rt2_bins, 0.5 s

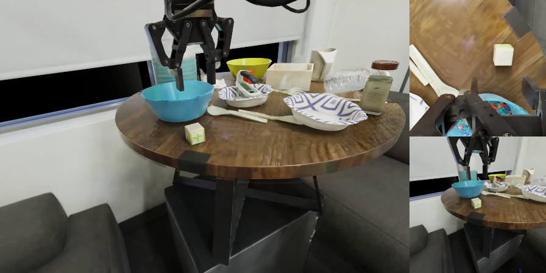R 477 309 108, 4 -2 -100, 15 99 -1, 56. Camera 174 497 187, 74 -48 -47, -57 -82 -6

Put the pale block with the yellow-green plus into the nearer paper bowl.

0 125 136 126 129 129 129 92
